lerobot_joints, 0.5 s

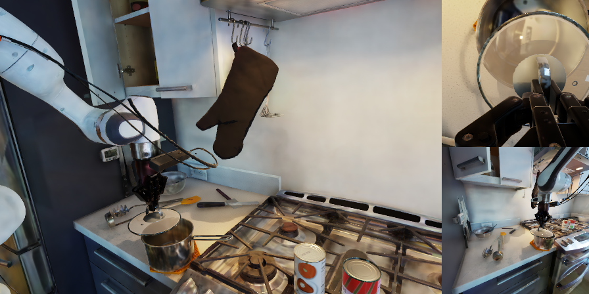R joints -53 -13 67 -141 18 134 -98, 449 112 186, -3 0 -100, -99 -14 3, 13. Camera -8 -553 568, 75 61 -26, 61 -79 -8
{"j1.pos": -52.8, "j2.pos": -12.6, "j3.pos": 66.7, "j4.pos": -140.8, "j5.pos": 17.9, "j6.pos": 134.3, "j7.pos": -97.9, "grip.pos": 15}

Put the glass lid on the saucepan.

{"j1.pos": -48.5, "j2.pos": -19.5, "j3.pos": 60.0, "j4.pos": -146.0, "j5.pos": 25.0, "j6.pos": 134.5, "j7.pos": -100.8, "grip.pos": 0}
